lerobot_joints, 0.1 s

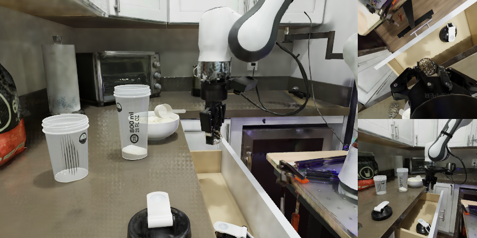R joints 4 -4 -22 -154 -3 150 17, 386 -126 31, -2 0 -100, 53 85 -1, 47. Camera 525 563 270, -6 -97 -25, -100 6 0
{"j1.pos": 3.6, "j2.pos": -4.2, "j3.pos": -22.2, "j4.pos": -154.4, "j5.pos": -2.9, "j6.pos": 150.2, "j7.pos": 17.0, "grip.pos": 54}

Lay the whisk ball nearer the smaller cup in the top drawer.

{"j1.pos": 4.3, "j2.pos": 2.3, "j3.pos": -21.8, "j4.pos": -156.5, "j5.pos": 2.9, "j6.pos": 159.0, "j7.pos": 11.2, "grip.pos": 9}
